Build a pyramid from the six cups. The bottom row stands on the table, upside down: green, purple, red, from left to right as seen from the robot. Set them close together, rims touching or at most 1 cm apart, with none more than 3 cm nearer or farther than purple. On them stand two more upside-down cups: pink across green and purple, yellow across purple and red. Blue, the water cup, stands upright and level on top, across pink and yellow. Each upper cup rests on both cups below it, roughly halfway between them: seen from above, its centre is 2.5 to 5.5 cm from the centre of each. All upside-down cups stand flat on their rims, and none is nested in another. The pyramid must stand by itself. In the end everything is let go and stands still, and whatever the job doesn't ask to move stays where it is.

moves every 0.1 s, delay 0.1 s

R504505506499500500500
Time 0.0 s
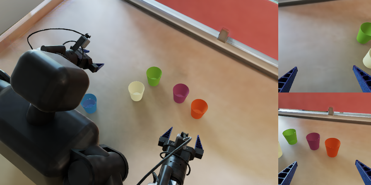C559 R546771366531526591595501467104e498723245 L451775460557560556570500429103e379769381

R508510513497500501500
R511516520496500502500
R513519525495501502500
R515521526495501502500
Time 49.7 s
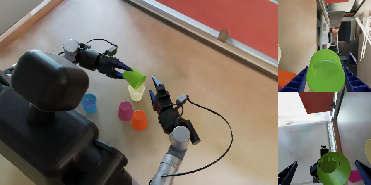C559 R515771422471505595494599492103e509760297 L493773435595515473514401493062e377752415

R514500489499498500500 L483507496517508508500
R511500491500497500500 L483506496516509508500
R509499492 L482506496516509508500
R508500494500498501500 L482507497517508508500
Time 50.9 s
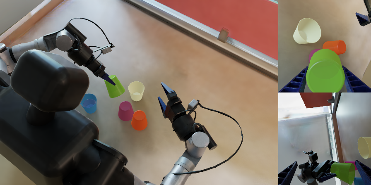C559 R523771414462505592493599491103e515756299 L472784430569567473527440424062e364736426

L488513494516509508500
L491515494516509508500
L494516494516508508500
L497515493516508507500
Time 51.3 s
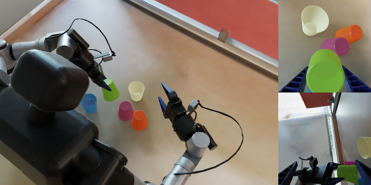C559 R523771413462505592493599492103e515756299 L467790428558580483523464410062e365732428

L500514493516509507500
L501512494516509508500
L502510496516509508500
L503507497512507506500e518507500
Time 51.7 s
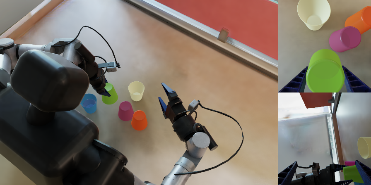C559 R524771413462505592493599492103e515756299 L467796427547588496514488402062e371733429

L503506497509505504500e514508498
L503506498505503502500
L502505497
L501503500
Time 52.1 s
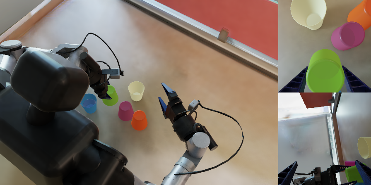C559 R524771413462505592493599492103e515756298 L468798425542591503508499400062e376735429

L501504500
L502505500
L501504500
L501503500
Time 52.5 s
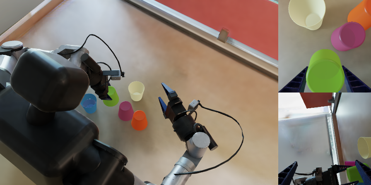C559 R524771413462505592493599492103e515756298 L468800425542591503508500400062e377736429

L501503500
L500503500
hold
hold
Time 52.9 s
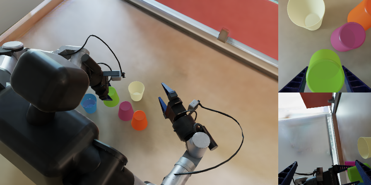C559 R524771413462505592493599492103e515756298 L469801425542591503508500400062e377736429

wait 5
L501506500
L502512500
L502514498
L502514498
L501512498
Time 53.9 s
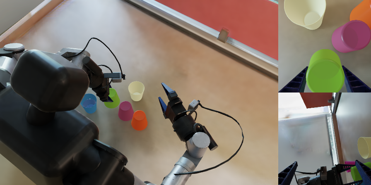C559 R524771413462505592493599492103e515756298 L469805425542591504508500400062e377738428

L501510498
L501507499
L502507499
L501506499
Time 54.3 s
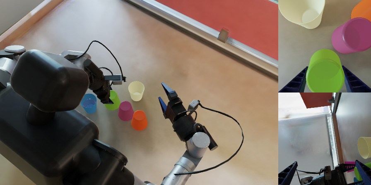C559 R524771413462505592493599492103e515756298 L470809425542591504508500400062e378740426

L501506498
L501504499
L501504499
L501504499
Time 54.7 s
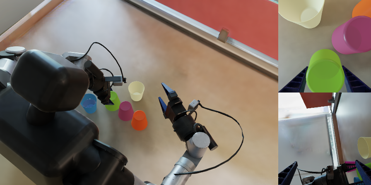C559 R524771413462505592493599492103e515756298 L470811425542591504508500400062e378741426

L501504498
L501502499
hold
hold
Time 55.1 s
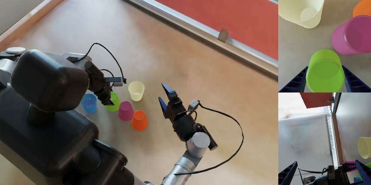C559 R524771413462505592493599492103e515756298 L470812425542591504508500400062e378741426

hold
L500500499499500500528
L500500499499500500528
L499491500500500500519
L497481500
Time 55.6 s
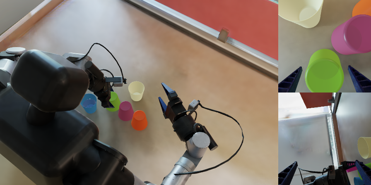C559 R524771413462505592493599492103e515756298 L470812424542591503508499400086e378741426

L499466502500498499500
L503457503500497499500
L516464507501495499500
L527476510501492499500
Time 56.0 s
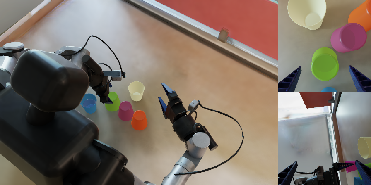C559 R524771413462505592493599492103e515756298 L469801424542591503511499401089e378737428

L533486510501491499500
L534490511501491499500
L530496510500491499500e530505494
L526499510500491499500e527506493
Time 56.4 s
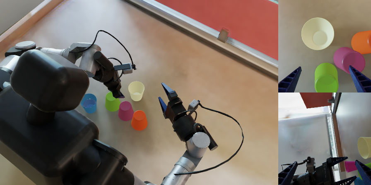C559 R524771413462505592493599492103e515756298 L481794428542590510523500403089e390736429

L520502508500490499500
L517503507501490499500
L512507505500491500500
L510507504500491500500
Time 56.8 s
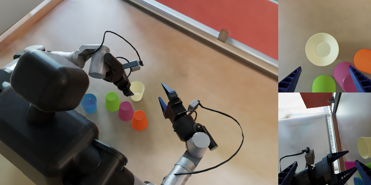C559 R524771413462505592493599492103e515756298 L490795432542589516537500407089e399739426

L506507504500491500500
L504507502500491500500
L502506502500491500500
L502506500500491500500
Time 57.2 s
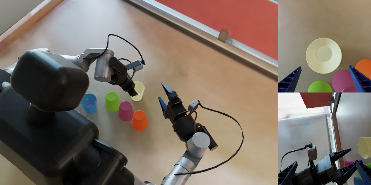C559 R524771413462505592493599492103e515756298 L494798433540589522550499414089e404741423

L500504500500495500500
L500505500500495500500
L500505502500493499500
L500504499500495500500
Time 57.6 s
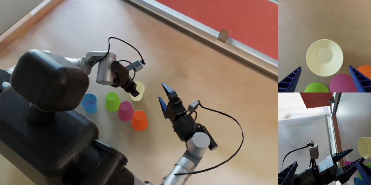C559 R524771413462505592493599492103e515756298 L494800434538589527558499419089e405742422

L499504500
L500505500500498500500
L501503501
L500502499
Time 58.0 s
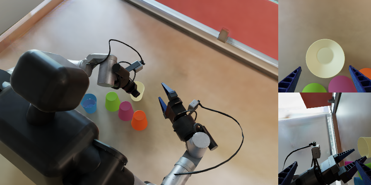C559 R524771413462505592493599492103e515756298 L494801434537588528562499421089e406743421

hold
hold
hold
L503506502500500500514
L505511503500500500514
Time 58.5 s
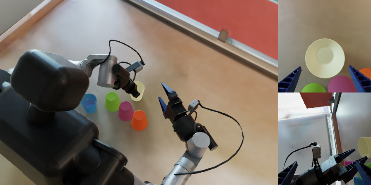C559 R524771413462505592493599492103e515756298 L495802434537588528562499422092e406743420

L504513504500500501508
L504513504
L504511504
L504508503
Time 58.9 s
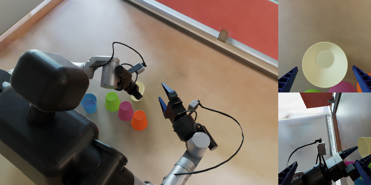C559 R524771413462505592493599492103e515756298 L496807435537589528562499422102e408744419

L503506503
L503505502
L503505502
L503504502
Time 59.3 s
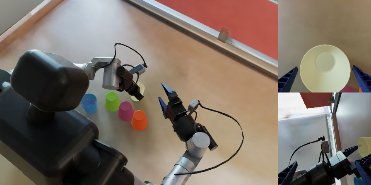C559 R524771413462505592493599492103e515756298 L497810436536589528562499422102e409744418

L502502502
L502502502
L503504502
L502504502
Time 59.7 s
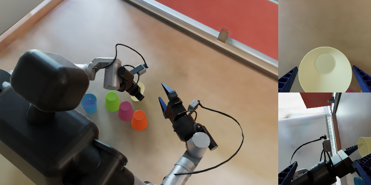C559 R524771413462505592493599492103e515756298 L498812437536589528562499422102e409745418

hold
hold
hold
hold
L501499500500501500467
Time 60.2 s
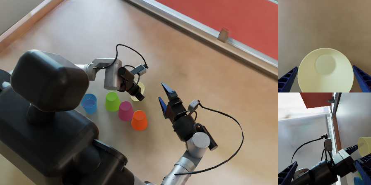C559 R524771413462505592493599492103e515756298 L498813437536589528562499422102e410745417

L501499500500501500467
L500499500500500500479
L500500500500500500493
R498500497 L500491500500500500493
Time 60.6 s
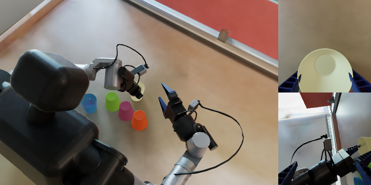C559 R524771413462505592493599492103e515756298 L499812437537589528562499421077e410744418

R495500493 L500482500500500499493
R494500490 L501472500495499495490
R494500489500502499500 L501468499491498492490
R495499489 L500466501488497488490
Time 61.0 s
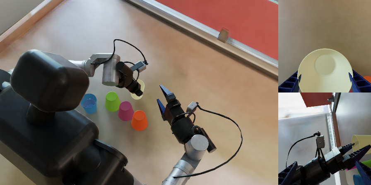C559 R522771411462505592493599492103e514756296 L499806436539589525562495422077e408743419

R494500489500502500500 L500467499486497487490
R494500490 L499467499486496486490
R493500490499502500500 L500467495486496486490
R494500490499503500500 L497470490485496487490
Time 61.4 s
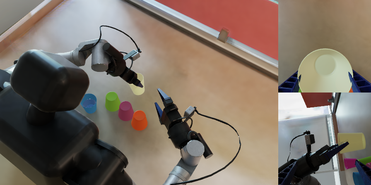C559 R519771406465505593493599492103e510757289 L499791436555583509562467429077e398743423

R493500489 L497471487485496486490
R493500490500502499500 L495475483486496486490
R492500491 L494477479486496487490
R491500492500502500500 L494482478485497487490e478521480
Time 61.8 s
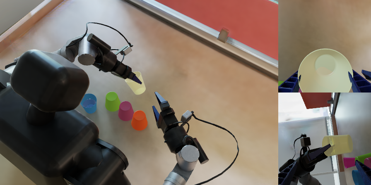C559 R516771402467506594494599491103e506757283 L498780429570571496556441442077e388747421

R490500493 L494486480485497486490e478523476
R489500496500502500500 L495492483485496486490
R488500499500503500500 L496493486485496487490
R487501502 L496495488485496487490
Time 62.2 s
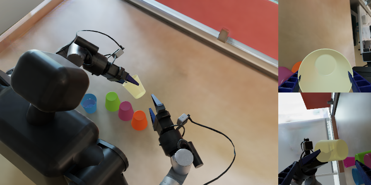C559 R512771399470506595494599492103e502757279 L496774421583554486545420459077e380755412

R487501504500501500500 L496496491485496487490
R489500507500502500500 L496498492485496487490
R489500508 L497498495485495487490
R489500509500502500500 L497499496484495487490
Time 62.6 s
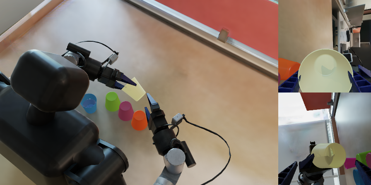C559 R508771401473506596494599492103e498758278 L495772417592533481529406480077e374761402

R490500510 L498500497484496487490
R490500510500502500500 L498501497485496488490
R491500510 L497500497486496489490
R491500510 L497500497491497493490
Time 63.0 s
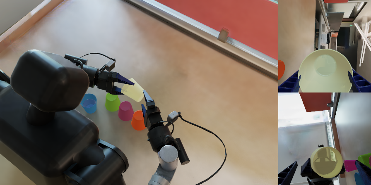C559 R504771405475507597494599492103e497759278 L495770414598510481511401501077e374765391

R492500509 L498501497495498497490
R493500508
R494500507 Le494497506
R495499506 Le493496508
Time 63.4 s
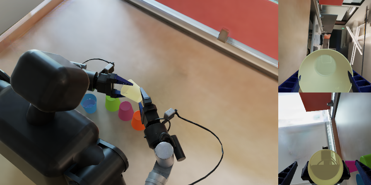C559 R501771408476507597494599492103e496760280 L494771413598505483506401508077e374767387

R495499506
R496500504
R497500504
R497500504
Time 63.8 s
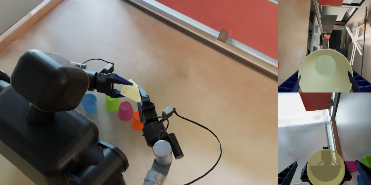C559 R500771410475507597494599492103e496760281 L494771413598505483506401509077e373766389

R497500504
R497500503 Le495497507
R497500503 Le495497507
R498500503
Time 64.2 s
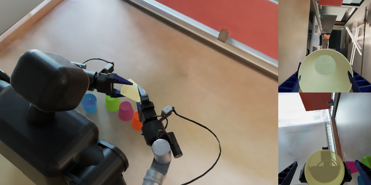C559 R499771411476507597494599492103e496761282 L494771414598504483506401508077e372766390

R499499502
hold
hold
hold
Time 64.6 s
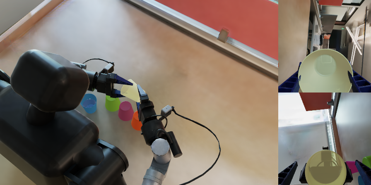C559 R499771411476506597494599492103e496761282 L494771413598505483506401508077e372766390

hold
hold
hold
R499500499500501500460
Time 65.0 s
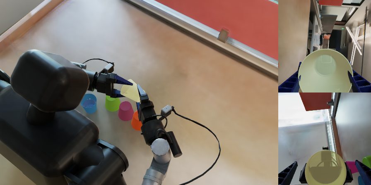C559 R499771411476507597494599492103e496761282 L494771413598505483506401508077e372765390

R498500497500501500460
R498500497500500500468
R500500499500500500487
R500500500500500500495
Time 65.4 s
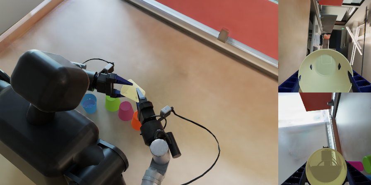C559 R498771411476506597494599492063e496761281 L494771413598505483506401508077e371765390

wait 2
R500500499500500500506
R500500499 L498500502500500500527
R500500500 L495500503500500500527
R500501500 L484501510500500500519
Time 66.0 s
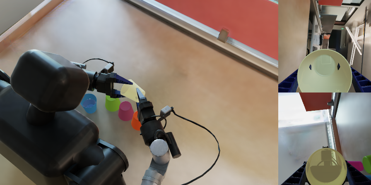C559 R498771411476506597494599492062e496761281 L494770414598504483506401508092e371765390

L474502515
R499502499499496494500 L468505519505500504500
R498502499499493488500 L467506517509501507500
R498503499499492484500 L467506516511501509500
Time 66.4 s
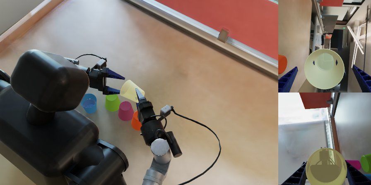C559 R497771410473508596500600491062e498760281 L484771420598508482508400504102e365763392

R498503499499491483500 L467509514512501510500
R497502499499490482500 L467510513513501510500
R497502500499490482500 L467510513513501510500
R497503500499490482500 L466511512512501510500
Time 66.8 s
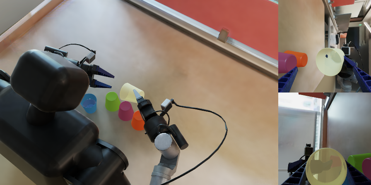C559 R497773410464518592525596491062e506757283 L470774426596524484522403486102e354757396

R497502499499490482500 L466511512512502510500
R497502499499490482500 L466512512513502511500
R496502499499490482500 L466511513513501510500e483488497
R496502499499490482500 L466511511513501510500e484490494
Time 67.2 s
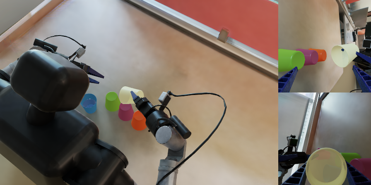C559 R496774409458528586547588494062e514753286 L459777430592538487533410471102e346750398

R497502499499490482500 L466512512512501510500
R497502500500490482500 L466511512512501510500
R497502500500490482500 L466512513512501510500
R497503499499490482500 L466511512513501510500
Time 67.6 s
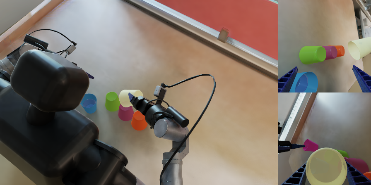C559 R495775409456540580568573501062e521749289 L445782435585552494544422455102e340745396

R497502499499490482500 L465512512513501511500
R497502499499490482500 L466511512512501511500
R497502499499490482500 L466511513512501510500
R497502499499490482500 L467512513513501510500
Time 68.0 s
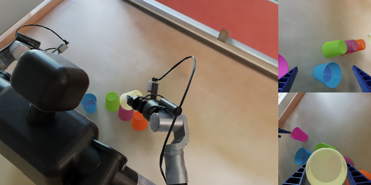C559 R494777408457555572585551512062e527744295 L430786441576565504554442439102e332739393

R497502499499490482500 L467513512513501510500
R497502499499490483500 L472512510512501510500e493497487
R497502499499490483500 L475513510512501510500e495499488
R497502499499490482500 L482512508512502510500
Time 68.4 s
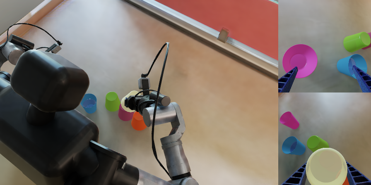C559 R493778408463566565593528524062e531740301 L418791446566573516560462429102e329736389

R497502499499490482500 L485512507512501510500
R497502499499491484500 L490511504512501509500
R497502500499491485500 L493511502512501509500
R496501500500494491500 L497510501510501509500
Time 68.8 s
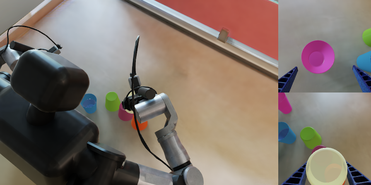C559 R493779407472575560593506536062e534737308 L413796450555578530562485423102e328736386

R496501500500497496500 L499509500509502508500
R498502499 L500507500506501504500
L500507499
L499505500
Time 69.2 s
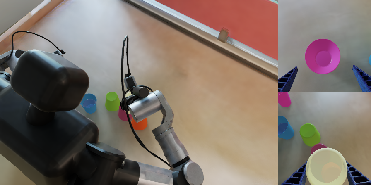C559 R492780407474577558592500540062e534736310 L412799450549578538562499421102e329739383

L499505501
L500506501
L500504501
L499505501
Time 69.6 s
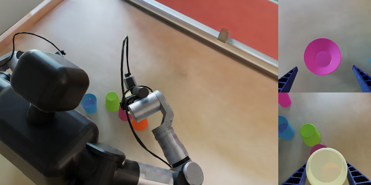C559 R492780407474577558592500540062e534736310 L413800451549578538562499421102e330739383

L500505502
L500504501
L499502501
L499501500
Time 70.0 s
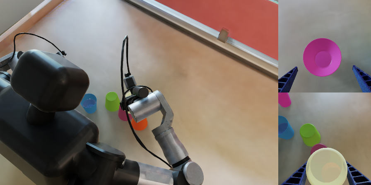C559 R492780407474577558592500540062e534737310 L413802451549578538562499421102e330740383

hold
hold
L499501500
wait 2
R500506500 L502506503
R500512500 L504512506500500501500
R500515500 L506513507
R500514500 L506512507
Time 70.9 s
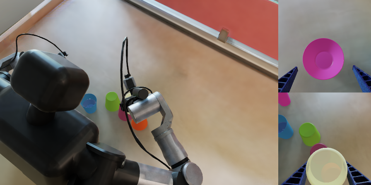C559 R492782407475577559592500540062e533738310 L414805452548579538562499422102e332742384

R500512500 L505510506
R500511500 L505508505500500501500
R501509500 L504506505
R501508500 L503506504
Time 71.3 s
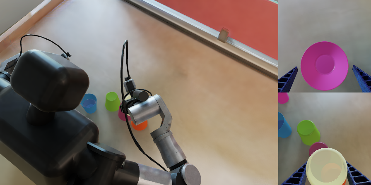C559 R491787407475577558592500540062e532739309 L416809454548579538562500422102e334745386

R501507500 L502506503
R500507500 L503505503
R500504500 L502502502
R500504500 L502502503
